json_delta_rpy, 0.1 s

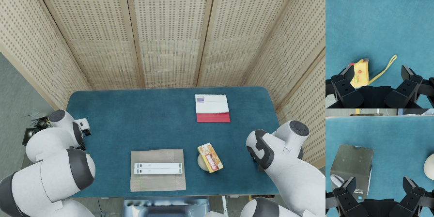R 345 -487 183, 0 0 -100, -1 100 0, 85. L 446 469 100, 0 4 -100, -89 -46 -2, 85. Camera 50 -13 1170, 50 2 -87, 0 -100 -2

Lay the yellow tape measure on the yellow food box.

{"left": {"position": {"x": 4.0, "y": 11.8, "z": -1.4}, "rotation": {"roll": 0.0, "pitch": 0.0, "yaw": 0.8}}}
